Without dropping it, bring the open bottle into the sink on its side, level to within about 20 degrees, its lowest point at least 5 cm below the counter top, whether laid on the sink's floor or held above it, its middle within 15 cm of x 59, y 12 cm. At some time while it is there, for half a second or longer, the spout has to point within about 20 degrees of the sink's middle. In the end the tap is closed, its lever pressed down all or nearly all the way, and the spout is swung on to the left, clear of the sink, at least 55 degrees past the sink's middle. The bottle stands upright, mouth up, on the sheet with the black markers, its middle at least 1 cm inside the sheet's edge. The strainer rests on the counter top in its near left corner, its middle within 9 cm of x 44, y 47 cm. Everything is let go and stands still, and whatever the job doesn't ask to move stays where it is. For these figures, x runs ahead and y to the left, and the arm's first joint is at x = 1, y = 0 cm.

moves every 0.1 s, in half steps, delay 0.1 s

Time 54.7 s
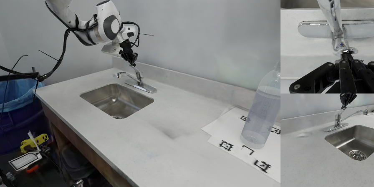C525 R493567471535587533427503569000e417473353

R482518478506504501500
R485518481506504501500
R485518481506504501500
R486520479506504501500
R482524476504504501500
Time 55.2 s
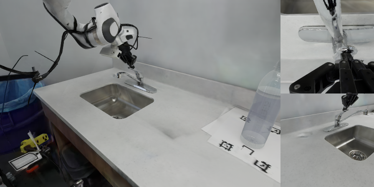C525 R492569470535587535427502568000e416473352

R483528472504504501500
R483528472502506502500
R483528472501506504500
R483528472499506504500
R483528472499506504500
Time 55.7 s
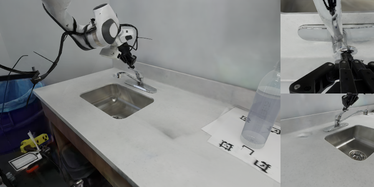C525 R492569470536586536427502568000e416472352

R483528472499506504500
R483528472499506504500
R483528472499504504500
R483528472499504504500
R486496477
R491464482500502502500
R496442467498500508500
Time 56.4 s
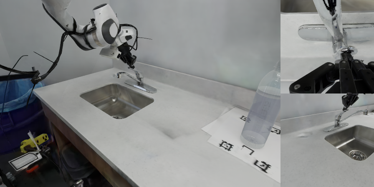C525 R492568469536586536427502569000e416472350

R503422456500496512500
R505442436500494520500
R503468421501492527500
R501498411500490529500
R498514406500490531500
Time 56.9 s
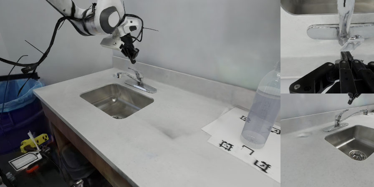C525 R494559459526590535426495567000e415468343

R496522405500490531500
R494522407500490531500
R488532416501492525500
R484544426502494521500
R469558451502496513500
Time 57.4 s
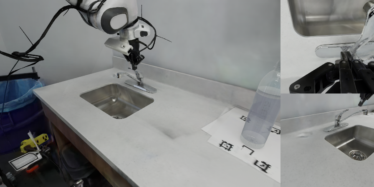C525 R495564443508594534424483563000e415466337

R457568471502498509500
R437552498502496502500
R427530516505496497500
R424512532505494495500
R421500537504496493500
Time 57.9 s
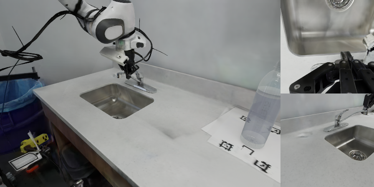C525 R484573442502594533421481558000e414465337

R426494543504498493500
R428494547502498492500
R430496555502498492500
R435496562502498492500
R443498570502500492500
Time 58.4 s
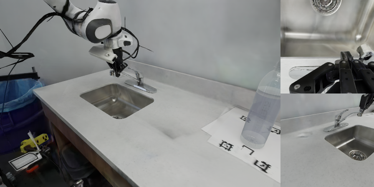C525 R470573450502595532416484553000e411465338

R452498580503500495500
R461500592503500495500
R470502602503498495500
R478506610501498494500
R484508613501498496500
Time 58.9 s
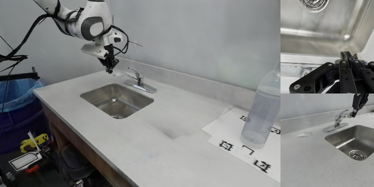C525 R460572462504595531413488548000e410467343

R489508616501498496500
R495508617500498498500
R504508613500500498500
R508508605500500498500
R512508594
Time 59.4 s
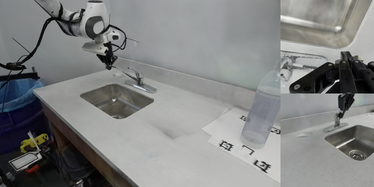C525 R457572478505595530410491543000e413472352

R512508572
R514508562500504498500
R515506556
R514506554500504498500
R512504551
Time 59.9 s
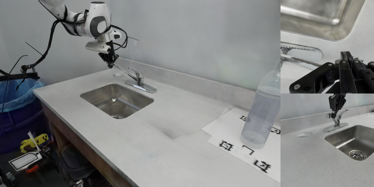C525 R458572486505595530409492541000e415477359

R513504547
R513504545502504500500
R511504545
R512506543
R511506537
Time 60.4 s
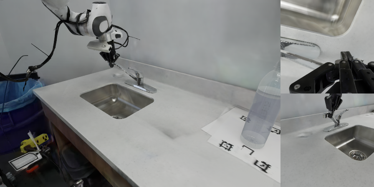C525 R458572490505596529409493541000e416479362

R510504531
R507504526
R508504522
R508504522
R506504522
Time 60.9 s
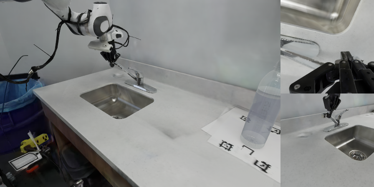C525 R459572491505595529409493541000e416481363

R506504520
R506504513
R504504509
R502502502
hold
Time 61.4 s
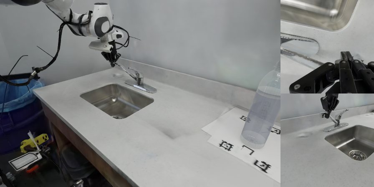C525 R460573494506595530410492543000e417482365

hold
hold
R495496473500492498500
R488494449498484498500
R485496424497472495534
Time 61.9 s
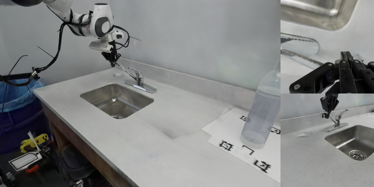C525 R460573493506595530410492542000e417481364

R481498400497462495534
R483506391495452495531
R484514387495446495522
R486524393496444497513
R489530400496442497500
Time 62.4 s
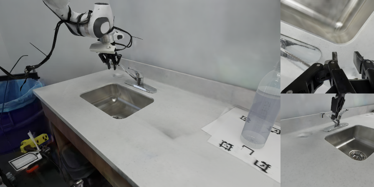C525 R459575481502596526402497518034e418477357

R490534404496442497500
R492534407496442497500
R492534409496442497500
R491532411496442497500
R489534410496440497500
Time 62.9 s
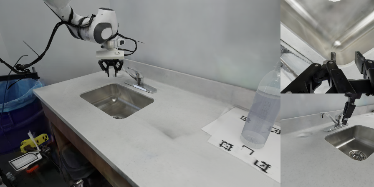C525 R461582468496598522401499484034e419474353

R489534410496440497500
R490542408496442497500
R490546408496444499500
R489554412496446499500
R490560418498450500500
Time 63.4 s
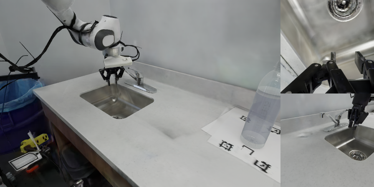C525 R462591456492599515412500452034e421473350

R490566429498454498500
R492572437500460498500
R492580449500466498500
R494588456500470498500
R497592465500474498500
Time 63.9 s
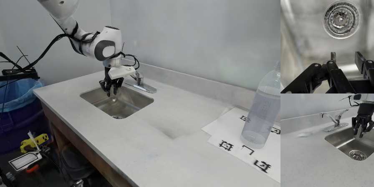C525 R461604447490599511425499434034e424475351

R500596469500478498500
R501596474500482498500
R501596476502484498500
R503594476502484498500
R503588474500484498500
